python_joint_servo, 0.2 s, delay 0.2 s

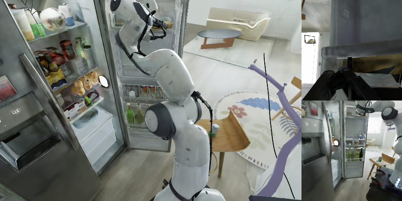R joints -36 28 33 -45 -72 100 58, 643 -415 1478, 19 -86 -47, 98 22 -1, 61. Camera -66 218 1762, 59 -46 -66, -62 -78 -1
arm.servo_j([-0.620, 0.482, 0.579, -0.781, -1.262, 1.745, 1.017])
arm.gripper.move(0.061)

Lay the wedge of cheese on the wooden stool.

arm.servo_j([-0.596, 0.481, 0.570, -0.764, -1.279, 1.733, 1.013])
arm.gripper.move(0.005)
